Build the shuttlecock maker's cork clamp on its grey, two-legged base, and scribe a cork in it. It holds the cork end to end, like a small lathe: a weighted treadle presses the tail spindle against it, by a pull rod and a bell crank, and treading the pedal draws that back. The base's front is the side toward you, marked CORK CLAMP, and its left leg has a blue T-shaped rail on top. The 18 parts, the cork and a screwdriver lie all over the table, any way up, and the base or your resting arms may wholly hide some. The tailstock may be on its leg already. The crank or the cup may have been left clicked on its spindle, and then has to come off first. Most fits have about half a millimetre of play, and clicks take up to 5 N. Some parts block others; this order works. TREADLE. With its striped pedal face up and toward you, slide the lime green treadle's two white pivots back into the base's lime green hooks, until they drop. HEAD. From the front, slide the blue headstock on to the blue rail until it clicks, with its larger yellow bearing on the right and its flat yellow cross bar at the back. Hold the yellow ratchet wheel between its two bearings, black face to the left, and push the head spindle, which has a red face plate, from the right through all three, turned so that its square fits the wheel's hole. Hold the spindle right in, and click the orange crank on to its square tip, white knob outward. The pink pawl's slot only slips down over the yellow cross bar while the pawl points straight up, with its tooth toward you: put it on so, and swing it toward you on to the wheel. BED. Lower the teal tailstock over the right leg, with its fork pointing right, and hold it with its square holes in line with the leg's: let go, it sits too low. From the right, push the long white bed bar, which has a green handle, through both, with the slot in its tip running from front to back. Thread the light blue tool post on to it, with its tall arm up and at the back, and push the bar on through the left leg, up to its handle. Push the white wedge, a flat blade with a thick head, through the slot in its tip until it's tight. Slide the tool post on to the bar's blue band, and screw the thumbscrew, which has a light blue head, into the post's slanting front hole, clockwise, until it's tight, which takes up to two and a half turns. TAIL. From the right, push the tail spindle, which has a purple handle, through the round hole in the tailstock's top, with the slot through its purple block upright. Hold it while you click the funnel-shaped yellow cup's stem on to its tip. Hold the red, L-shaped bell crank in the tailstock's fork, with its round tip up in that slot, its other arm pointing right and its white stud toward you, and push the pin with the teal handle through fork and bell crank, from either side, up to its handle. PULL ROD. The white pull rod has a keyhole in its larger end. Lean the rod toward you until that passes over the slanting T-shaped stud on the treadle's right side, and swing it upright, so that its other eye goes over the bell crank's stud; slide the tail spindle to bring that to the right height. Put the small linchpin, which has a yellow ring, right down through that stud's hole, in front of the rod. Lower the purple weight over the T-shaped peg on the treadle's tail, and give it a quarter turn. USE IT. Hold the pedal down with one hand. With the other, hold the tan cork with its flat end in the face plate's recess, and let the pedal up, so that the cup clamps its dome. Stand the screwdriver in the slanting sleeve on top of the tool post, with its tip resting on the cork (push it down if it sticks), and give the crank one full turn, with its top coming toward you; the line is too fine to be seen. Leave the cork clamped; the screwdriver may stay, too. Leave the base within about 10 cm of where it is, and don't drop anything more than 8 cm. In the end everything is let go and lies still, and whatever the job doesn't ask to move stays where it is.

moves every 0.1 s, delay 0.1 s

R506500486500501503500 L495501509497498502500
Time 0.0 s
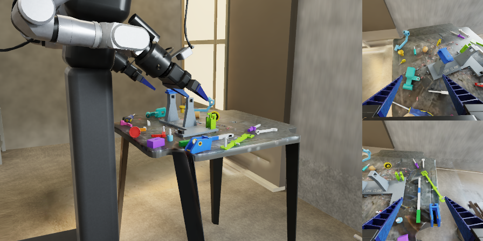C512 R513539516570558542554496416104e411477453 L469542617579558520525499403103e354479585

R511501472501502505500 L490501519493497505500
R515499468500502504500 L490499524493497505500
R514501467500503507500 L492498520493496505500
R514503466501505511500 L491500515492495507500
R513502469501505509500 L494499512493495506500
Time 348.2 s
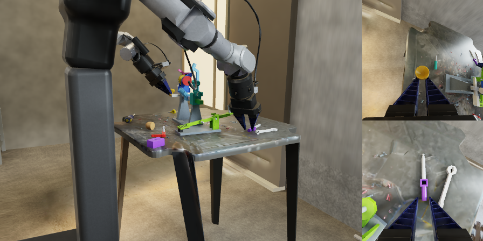C512 R565577560528587541584499445028e506482493 L488555659569573503547459422016e391459656

R502503501
R502500500
R502499500
R502499500500500500472
R502499500500500500472
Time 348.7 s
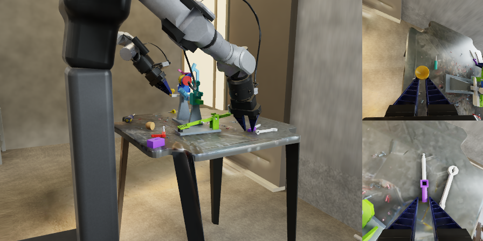C512 R565578561528587541584499446022e506482495 L488555659569573503547459422016e391459656

R501500500500500500485
R500500500500500500490
R501500500500500500490
R500500500500500500490
hold
hold
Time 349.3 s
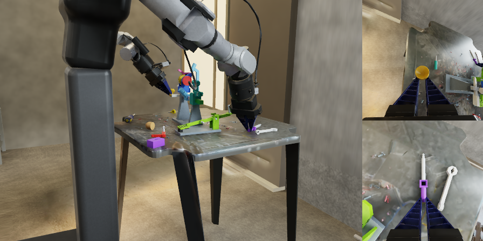C512 R566578561528587541584499445011e506482494 L488555659569573503547459422016e390459656

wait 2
R500490499 L490497490497497497490
R500480500 L480494479493495495490
R500483501 L480497479493496496490
R497482501500497500490 L488492478494497496490
R496477498500496500490 L491487472492496494490
R495474499500495500490 L489487467491495494490
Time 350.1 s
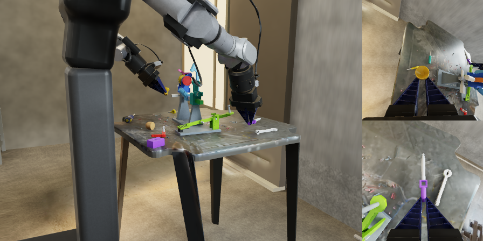C512 R565569560527587541585498447011e508479489 L481552649574567500548448430016e379461651

R495483500500496501490 L491491477494496496490
R490481496499493501490 L495489477493497496490
R484476491498490501490 L497486472492496495490
R481472490499489500490 L496485466491496494490
R486481494500492500490 L497489476493497496490
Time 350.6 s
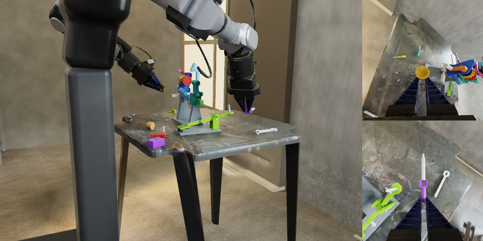C512 R560558557521588542591498458011e511474480 L478546635580560497547434441016e368464642

R484483493500492501490 L499488477493497496490
R479481489499490501490 L501485472492496495490
R477477487499488500490 L500485466490496494490
R483484492500492500490 L501489477493498496490
R483485491500492500490e496496485 L502489477493498496490
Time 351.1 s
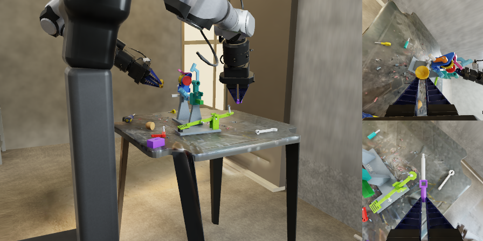C512 R551548552513589544596498474011e511468469 L477539621585553493544423454016e361468632

R477482488499489501490e496493482 L505485471491497495490
R476478487500488501490 L505484465489496495490
R484485492500492500490 L503489477492498496490
R483487491500492500490 L505490478492498496490
R477484489500489501490 L509488473490497496490
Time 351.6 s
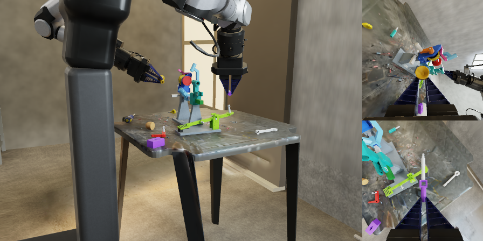C512 R542539547505589545600499490011e509463461 L479533608589545490540414469016e358472623

R475481487500488501490 L511485467488497495490
R484488492501492500490 L507490480493499496490
R485490493501492500490 L511491481492499496490
R479487491501489501490 L517489476489498495490
R478485490501488500490 L519488474488498495490
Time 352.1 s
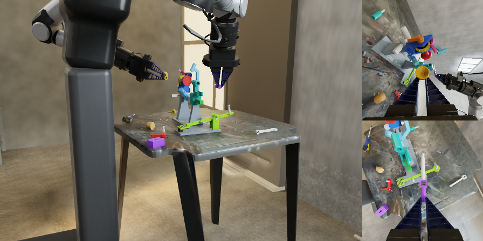C512 R532532542496589546600500509011e507458454 L485527596592536486534407485016e359479616

R481490493501487500490 L525493482488499495490
R483493497502486501490 L532497487488499495490
R486495498502489501490 L532498490490499495490e525525495
R495503505501492500490 L528503497492499497490
R501509511501494500490 L523507504495499498490
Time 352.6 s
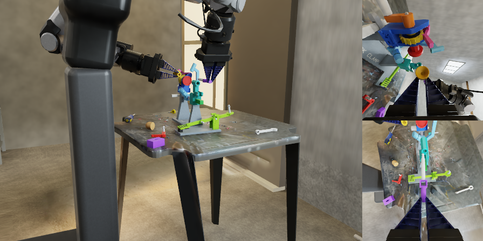C512 R523528540486587547595500530011e506455451 L498525588595525482526404506016e368490613

R504508510501496500490 L517506505
R505507508 L513508503
R505507509e502512510 L511508503
R504507508e502512510 L509508502
R503504504 L505504501
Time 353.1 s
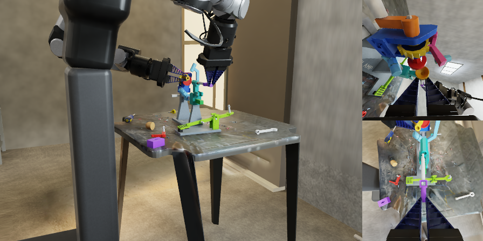C512 R525532544483587546594499535011e508459456 L506528589596523482525403508016e376494615

R502502501 L504503501
L505503501
L505504501
L504503501
L504503501
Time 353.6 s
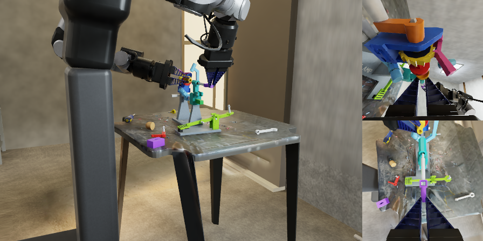C512 R526533546483587547594499535011e508461457 L508531590596523482524403508016e378496616

L504503501
L504503501
L502501500
hold
hold
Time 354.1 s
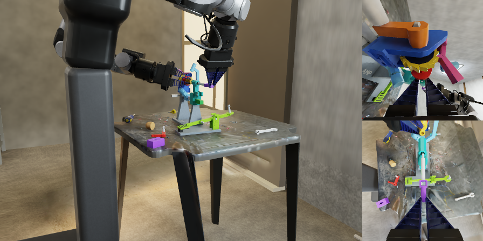C512 R526533546483587547594499535011e508461457 L510532591596523482524403508016e380496617

hold
R500501499
R500501499499499501490
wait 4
R498501503
R497501507
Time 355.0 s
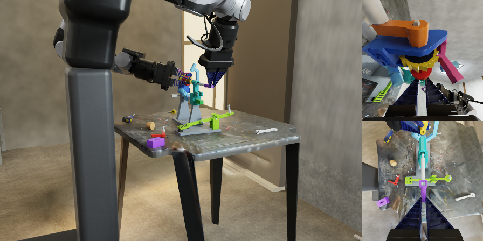C512 R526533546482587546593500536011e509461458 L510532590596523482524403509016e380496617

R498500506
R498500505
R498500505
R497500506
R497500506
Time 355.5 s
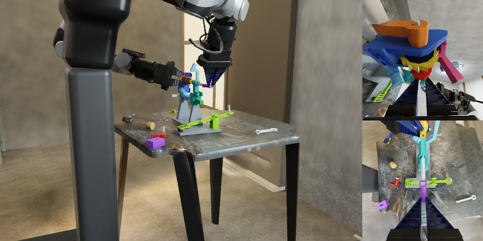C512 R525533549482587546594500535011e509462460 L510532590596523482524403509016e380496617

R497500506
R497499506
R497500505
R499500502
hold
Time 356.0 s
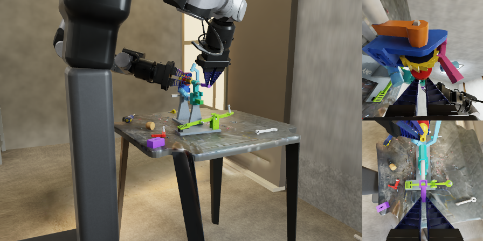C512 R524533551482587546594500535012e510463461 L510532590596523482524403509016e380496617

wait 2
R498500504
R497500509
R496500511
R496500511
R496500510
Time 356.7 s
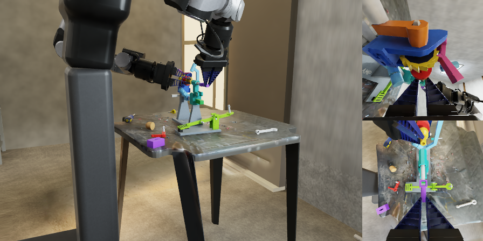C512 R522533554482587546593500536012e511464464 L510532590596523482524403509016e380496617

R497500508
R498500506
R499500504
R499500504
R498500505
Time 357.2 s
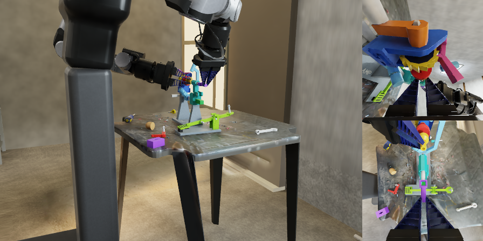C512 R521533558482587546593500536012e512465467 L510532590596523482524403509016e380496617

R498500506
R498500505
R499500503
hold
hold
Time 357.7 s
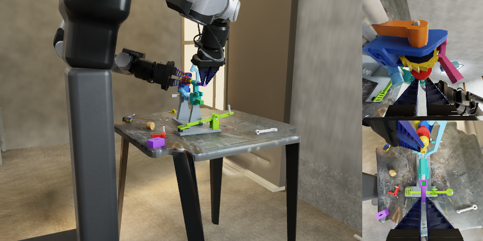C512 R520533560482587546593500536012e512465468 L510532590596523482524403509016e380496617

hold
L499501500499500501490
L498501500
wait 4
L500499501499499501490
L500499502
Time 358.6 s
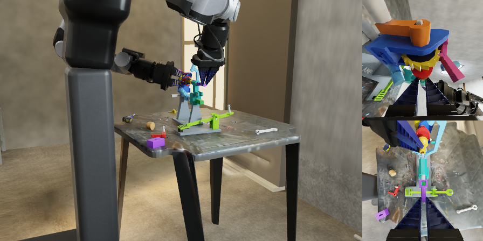C512 R520533560482587546593500536012e512465468 L510532590596524482526404510016e380496617

L500499501
hold
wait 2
L500500498500500501490
L501500495
L502500496500500501490
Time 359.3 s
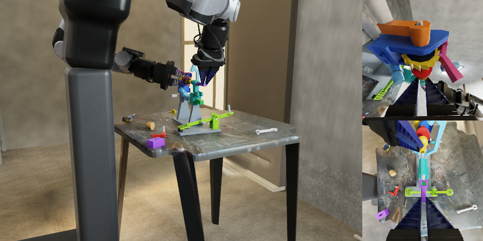C512 R520533560482587546593500536012e512465468 L510532590595525482527404511016e380496615

L502500496
L502499496
L501499496
L501499497
hold
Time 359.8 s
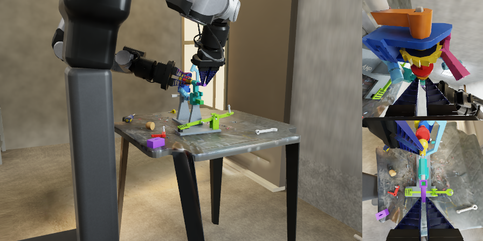C512 R520533560482587546593500536012e512465468 L510532589595526483528405511016e380498612

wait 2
L501499496
L502499494
L502499494
L502499493
L502499493
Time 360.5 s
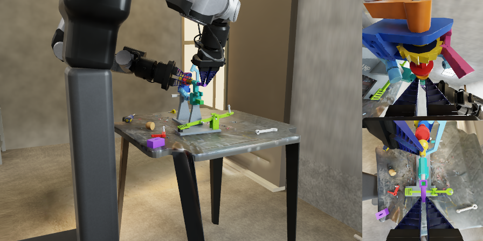C512 R520533560482587545593500536011e512465468 L511532587595526483528404510016e380498610

L502498491
R498499502 L501498492
R498499503 L500498493
R498499503 L500498495
R498499503 L500498496
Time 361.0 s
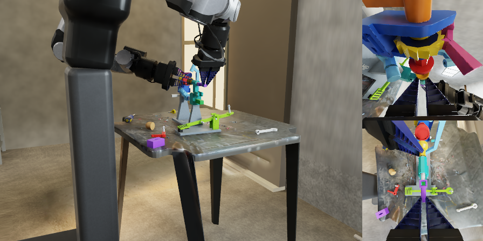C512 R521533559482588545593500536011e512465468 L511532586595526483528404510016e380499608

R498499503 L500498496
R498499503 L500498497
R498499503 L500498497
R498499503 L500498497
R499498503 L500499497
R499498503 L500499497
R498499503 L500499497
R498499503 L500499497
R498499503 L500499497
R499499503 L500499497
R499498503 L500499499
R498498503 L499499501
R499499503 L499500503
R499499503 L500500503
R499499503 L500500502
R499499503 L500500502
R500499503 L500500502
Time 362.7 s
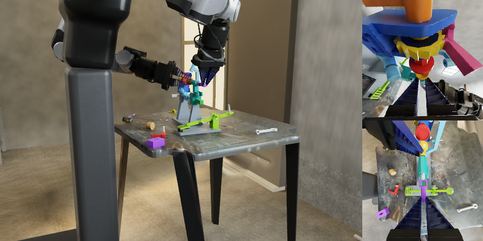C512 R520533559482588545593501536011e512465468 L511532586595526482528405510016e380499610

R500499503 L500500502
R499499503 L500500502
R499499503 L500500502
R500499503 L500500502
R500499503 L500500502
R499499503 L500500502
R499499503 L500500502
R500499503 L500500502
R500499503 L500500502
R499499503502500500514 L500500502500500500514
R499499503502500500509 L500500502500500500509
R499499502501500500506 L500500502500500500506
L500501502
L500501502
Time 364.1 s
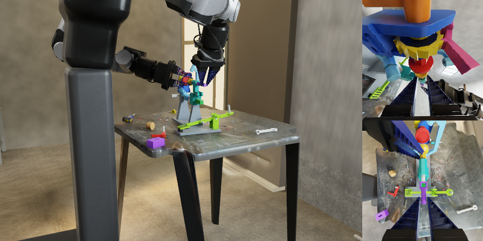C512 R520533560482587546593500536020e512465468 L511532586595525482527404511025e380498610

hold
R502493495 L489498503
R504485491 L478495505
R505481490 L472494504502500503500
R505480491 L472493503503501507500
R508487483 L477496500506503512500
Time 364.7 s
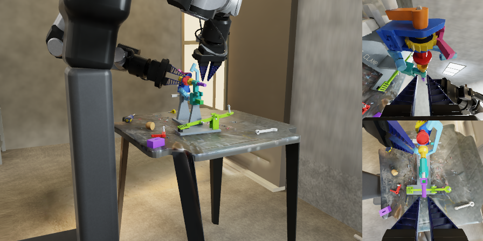C512 R521527557482587546594501535020e512462465 L502530587594529482531405509025e374494611

R511493475498500500500 L482499497508504515500
R507499482 L487498494507505516500
R504500495 L489500492507506516500
L492500490507507515500
L492501488507508515500
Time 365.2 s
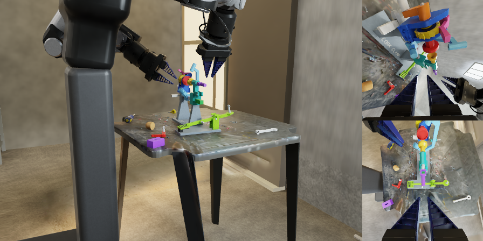C512 R524524550482588545593501536020e511459461 L493532585579558479558419493025e373495607

L493502487507510514500
L493503486507511514500
L493505484506512513500
L495505483506512513500
L494508484506513513500e546508508
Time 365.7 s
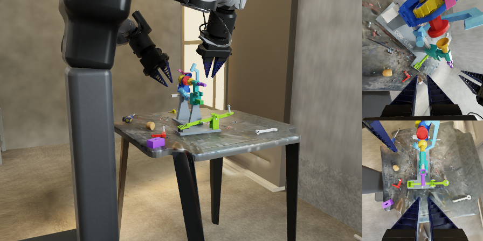C512 R524524550482588545594501535020e511459461 L488535578556579475574439472025e391502613

L494507482505514512500
L493510483505515512504
L494510482505516511500
L495511482506516509500e542492517
L494512481506517509500e542489518
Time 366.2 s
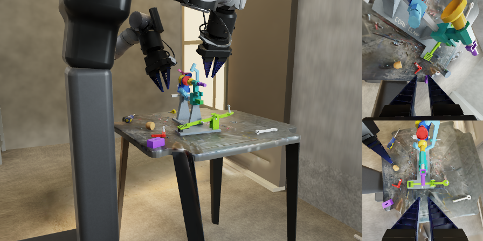C512 R524525550482588545594501535020e511459461 L484540568530591472574459447028e413504615

L494514483507518507500
L494514481506518506500
L493515479506518506500e534490501
L494516480506518505500e536487503
L495517483507519503500
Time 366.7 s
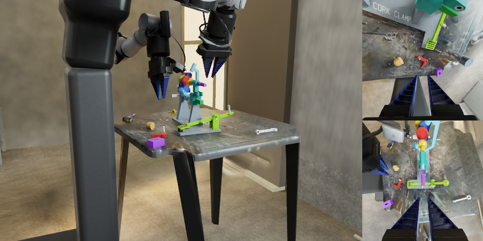C512 R524525550482588545594501535020e511459461 L481547558510596476557474422028e432499617

L495517482507519502500
L495518481508519501500
L496519482508518500500e531486489
L497519484508517500500e531484491
L499518491508515499500
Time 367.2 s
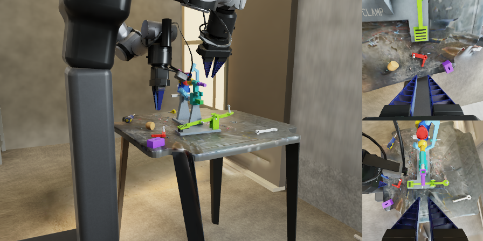C512 R524525550482588545594501535020e511459461 L478556548501599486528487405028e446494612

L498514491505511499500
L498512495504508500500e517489493
L499511497504507500500e518486496
L502509500504506499500
L500508498503505500500
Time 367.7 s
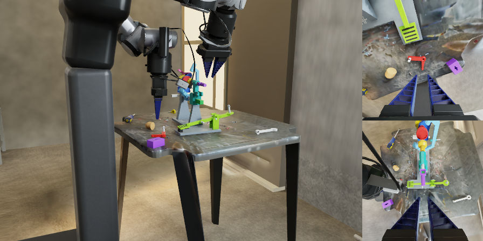C512 R524525550482588545594501535020e511459461 L478562544501600495510495401028e455489607

L499506498502504500500
L500506499502503500500e510491498
L500506499502503499500e512489498
L501505500502504499500
L499504499502503500500
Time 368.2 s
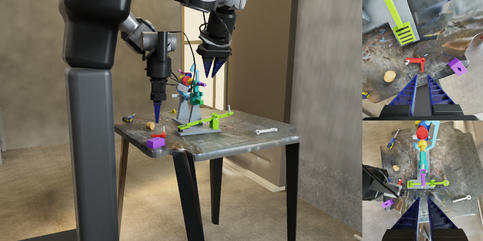C512 R524525550482588545594501535020e511459461 L478565543501600498504498400028e458487605

L500502500
hold
hold
hold
L501508501
L501515501500501499500
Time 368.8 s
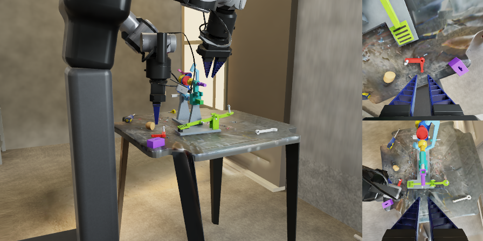C512 R524525550482588545594501535020e511459461 L478567543501600499502499400028e458487604

L499517500
L498515500
L499511500
L499509500
L499508499
